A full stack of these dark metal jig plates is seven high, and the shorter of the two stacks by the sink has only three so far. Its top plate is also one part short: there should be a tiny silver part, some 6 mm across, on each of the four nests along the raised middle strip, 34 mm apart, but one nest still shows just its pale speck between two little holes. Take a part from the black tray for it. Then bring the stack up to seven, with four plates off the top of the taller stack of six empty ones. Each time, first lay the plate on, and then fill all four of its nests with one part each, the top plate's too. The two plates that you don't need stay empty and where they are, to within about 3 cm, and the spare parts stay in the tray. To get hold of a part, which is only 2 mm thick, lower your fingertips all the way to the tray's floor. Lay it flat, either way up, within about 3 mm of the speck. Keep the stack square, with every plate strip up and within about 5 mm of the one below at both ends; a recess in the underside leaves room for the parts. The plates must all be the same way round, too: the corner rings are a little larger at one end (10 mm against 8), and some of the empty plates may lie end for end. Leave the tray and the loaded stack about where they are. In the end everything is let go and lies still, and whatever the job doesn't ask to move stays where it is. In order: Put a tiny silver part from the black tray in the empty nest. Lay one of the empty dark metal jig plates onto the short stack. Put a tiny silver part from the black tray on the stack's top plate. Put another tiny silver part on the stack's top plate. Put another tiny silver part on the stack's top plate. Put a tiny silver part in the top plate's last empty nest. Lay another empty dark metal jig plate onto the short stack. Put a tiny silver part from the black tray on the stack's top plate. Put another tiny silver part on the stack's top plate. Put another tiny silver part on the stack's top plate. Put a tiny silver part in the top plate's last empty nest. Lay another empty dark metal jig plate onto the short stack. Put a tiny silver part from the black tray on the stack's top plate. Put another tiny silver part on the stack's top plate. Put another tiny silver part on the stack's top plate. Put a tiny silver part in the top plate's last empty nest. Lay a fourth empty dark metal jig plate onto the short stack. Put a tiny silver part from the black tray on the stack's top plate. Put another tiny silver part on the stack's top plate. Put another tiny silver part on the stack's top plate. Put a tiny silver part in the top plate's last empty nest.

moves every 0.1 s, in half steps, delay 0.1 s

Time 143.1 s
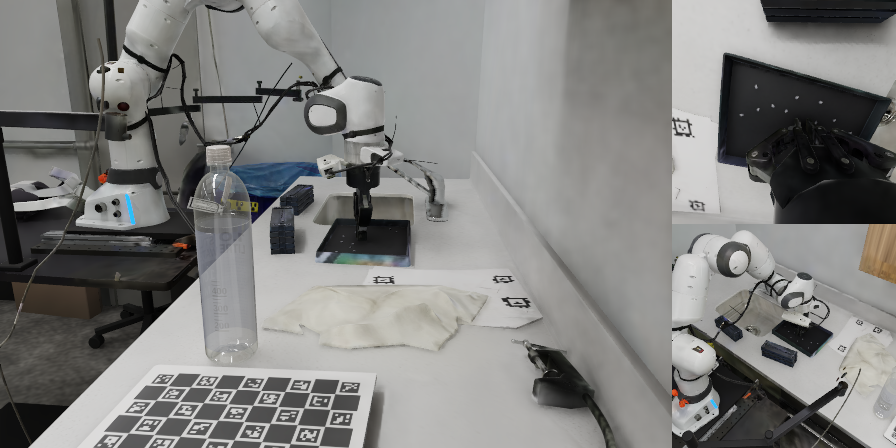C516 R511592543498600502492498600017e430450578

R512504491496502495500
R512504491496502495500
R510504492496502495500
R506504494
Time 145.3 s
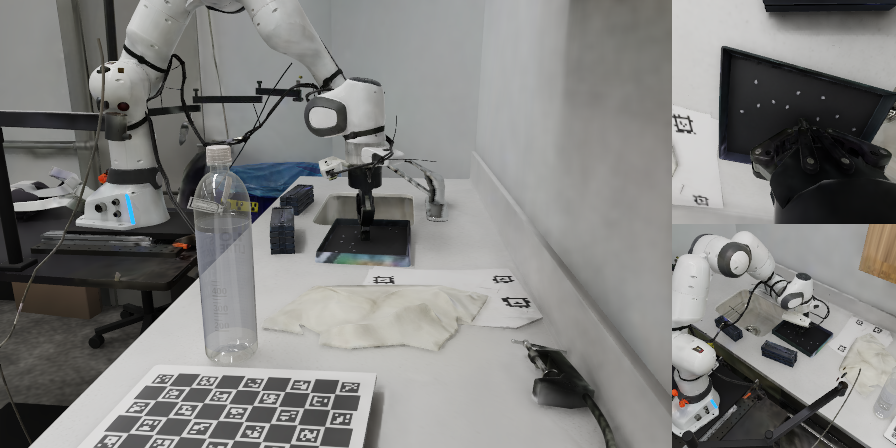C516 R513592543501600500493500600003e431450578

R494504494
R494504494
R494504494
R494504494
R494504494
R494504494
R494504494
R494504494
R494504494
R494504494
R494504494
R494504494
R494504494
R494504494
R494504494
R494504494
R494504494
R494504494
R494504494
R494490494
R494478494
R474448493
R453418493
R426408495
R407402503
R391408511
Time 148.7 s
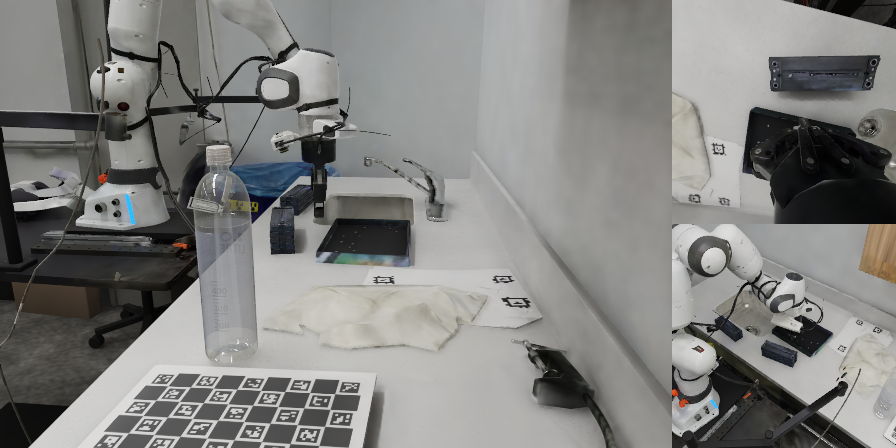C516 R485577540499600499494500600003e407433576

R419452514
R428464515
R438476514
R444486511
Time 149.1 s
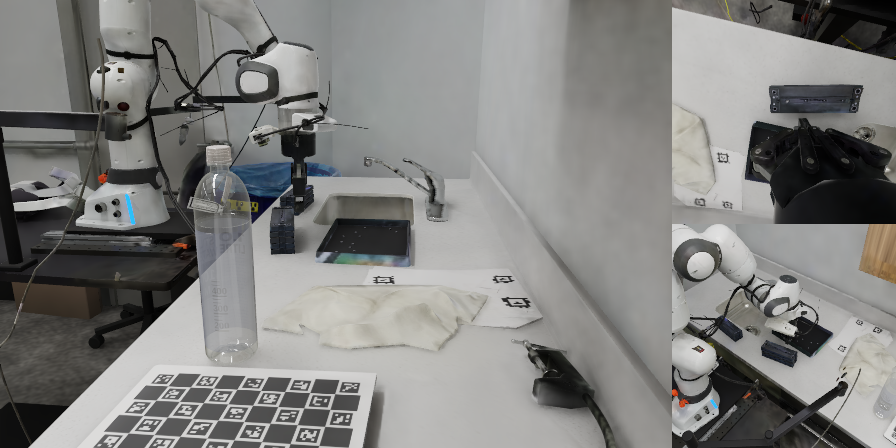C516 R476574541498600499494501600003e398429575

R451490508
R460488504
R473490502
R483492501
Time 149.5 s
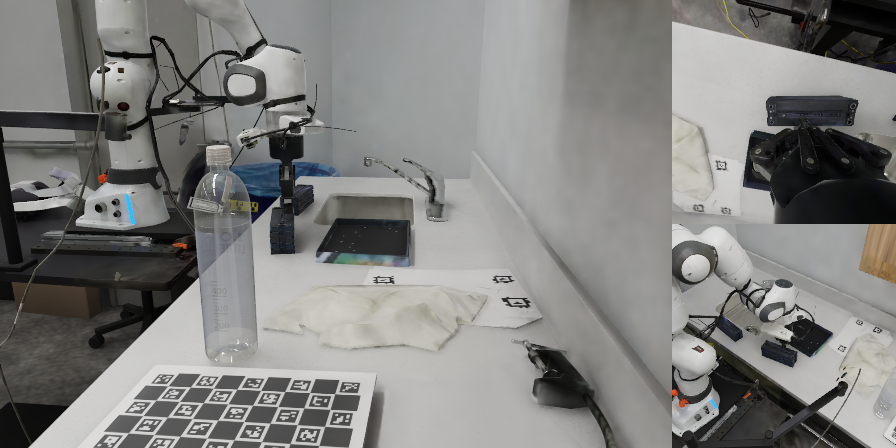C516 R469576542499600500493500600003e394428575

R489494503
R492494502
R493492500
R496492500
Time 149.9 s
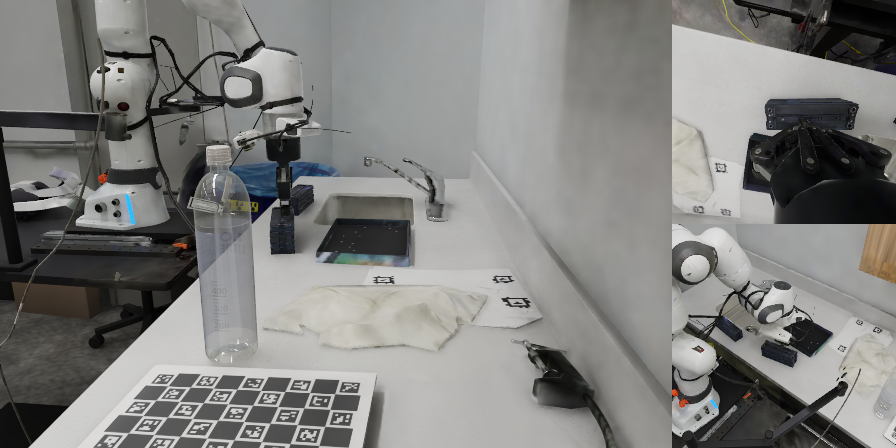C516 R468577542499600499494501600003e393428574

R496490500
R496490500
R496492500
R497490498
R497490498
R497490501
R498490503
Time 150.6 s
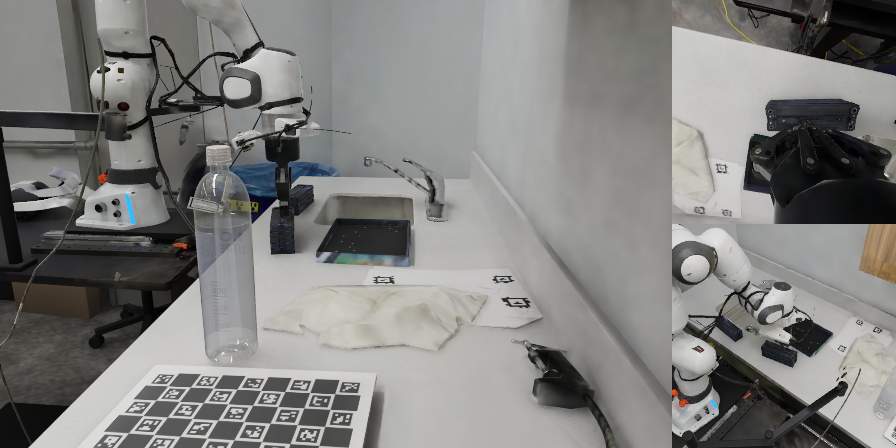C516 R467577542499600499494501600003e393428574

R500492504
R499494506
R497498505
R497502505
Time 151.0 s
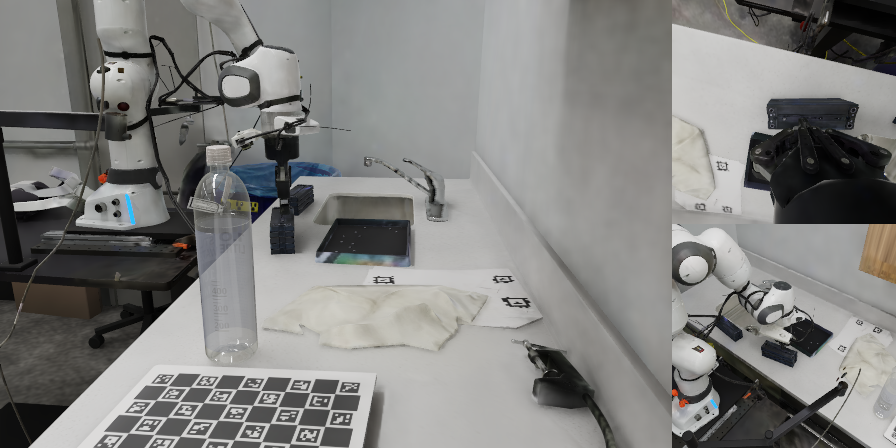C516 R467576542500600500493500600003e392428574

R498504503
R499506502
R500506500
R500506500
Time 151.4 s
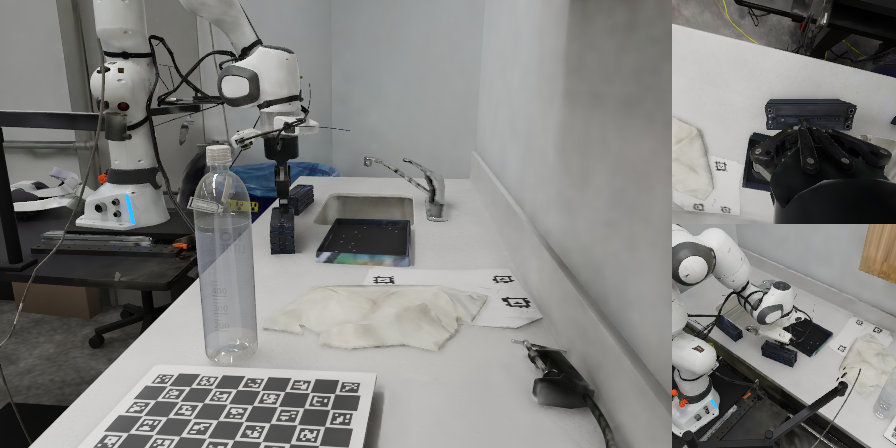C516 R467576542500600500492500600003e392428574

R501506498
R501508498
R501508498
R501508498
R504508498
R504506498
R504506498
R504506498
R504506498
R504506498
R507504497
R508500498
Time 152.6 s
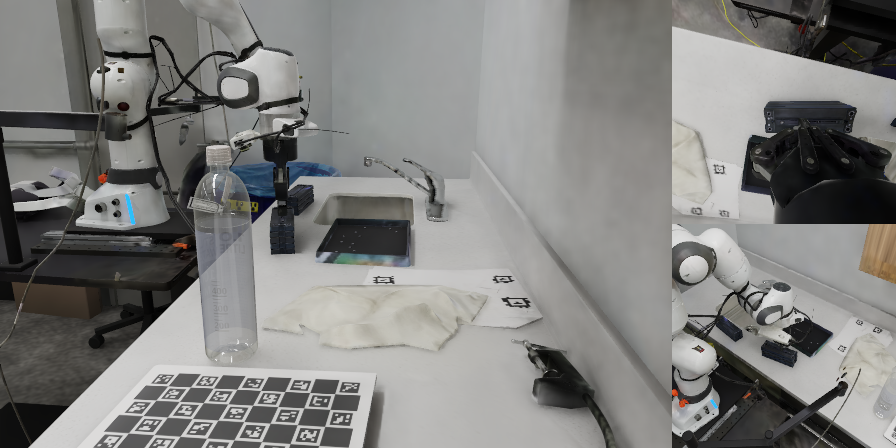C516 R466577542499600500493500600003e392428574

R509500496
R507498497
R504500498
hold
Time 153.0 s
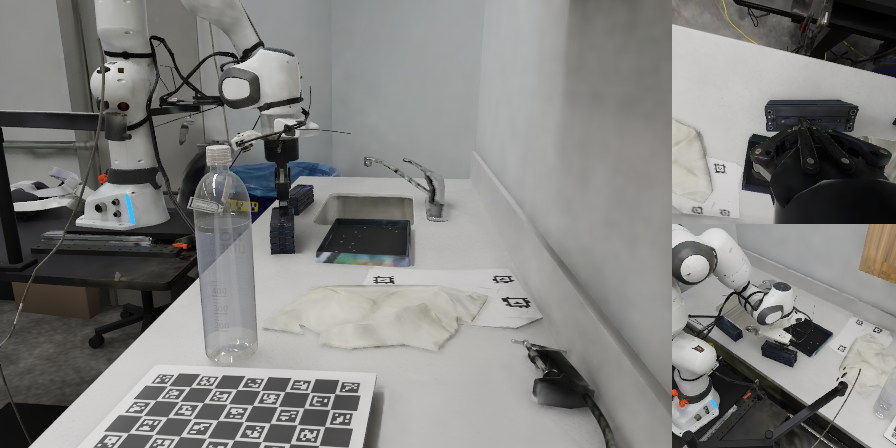C516 R467577542500600500493500600003e393428574

hold
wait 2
R499498502500500500514
R499498502500500500514
R499498502500500500513
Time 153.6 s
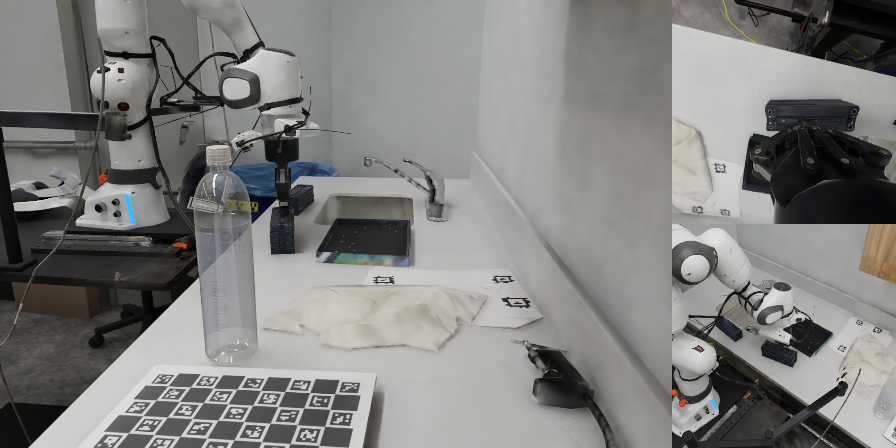C516 R467577542500600500493500600008e393428574

hold
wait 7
R499486502
R499474502
R525460505
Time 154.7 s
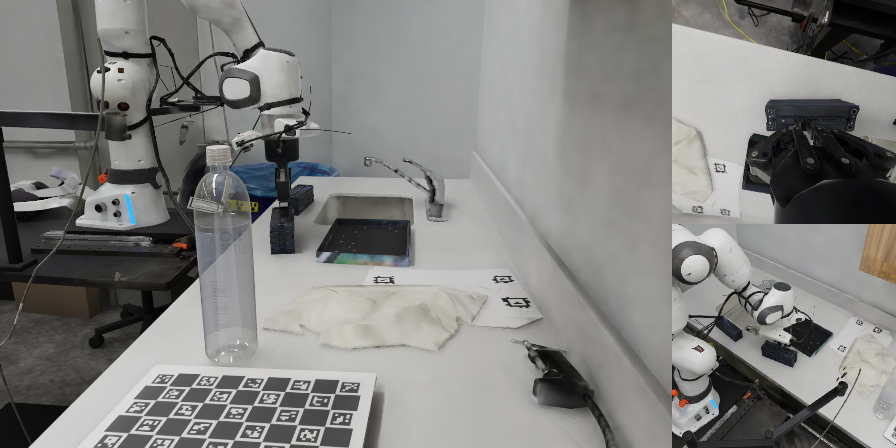C516 R467577542500600500493500600017e393428574

R548448510
R543456510
R556480512
R563504512
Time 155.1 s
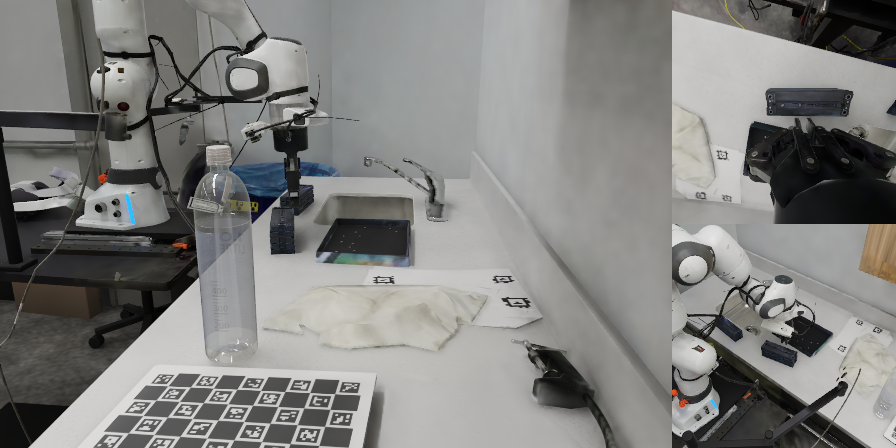C516 R474571543502600500492500600017e392428575

R577522516501502505500
R563528512500504507500
R571538510500502507500
R576542509500502507500
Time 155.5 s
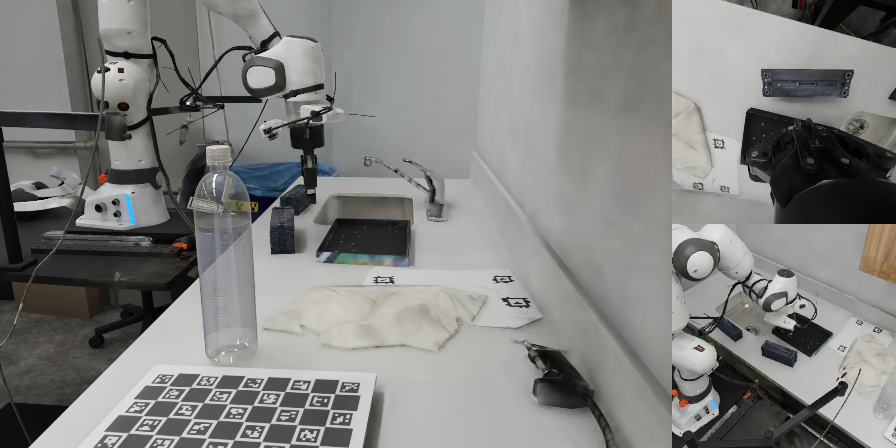C516 R483571546503600500492501600017e398430576

R587544510500502507500
R570538507500502507500
R572544508502502508500
R575546508503502507500
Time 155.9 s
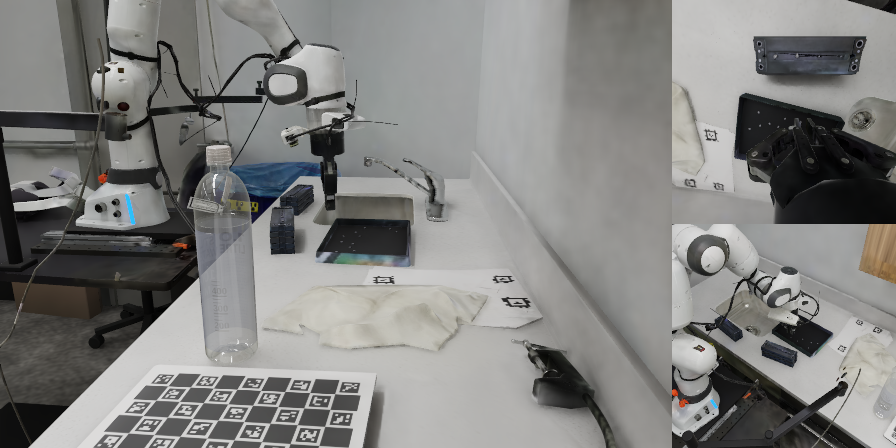C516 R494575547503600499492501600017e409434578

R581548509503502507500
R566542507501500505500
R555548502501500505500
R542550500503502507500
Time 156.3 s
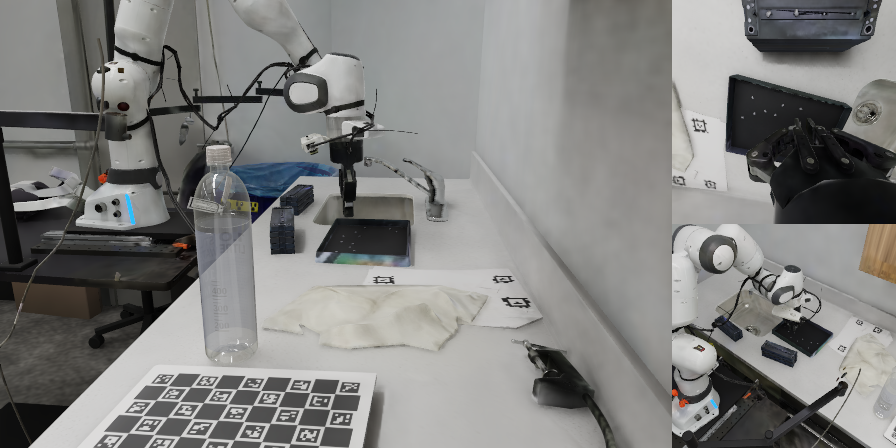C516 R504580549502600499492502600017e418439580

R535550500504502505500
R531546500504502505500
R523536497
R515532495
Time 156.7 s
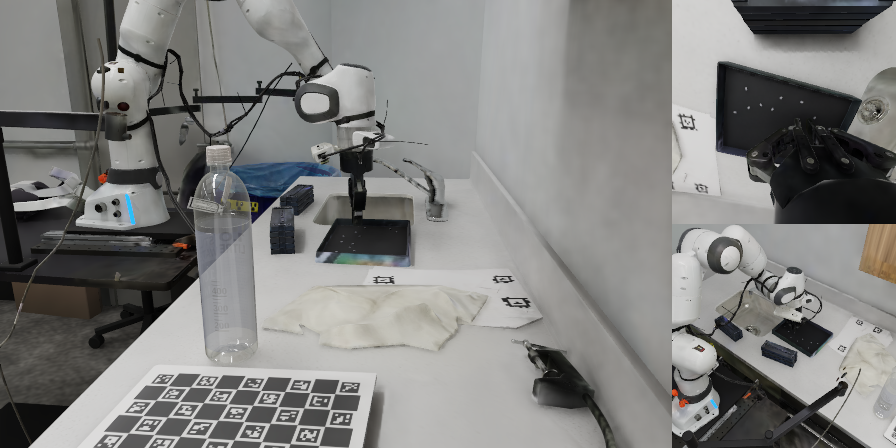C516 R509585550501600499492501600017e424444580

R509530493
R504528493
R503524495
R504520493
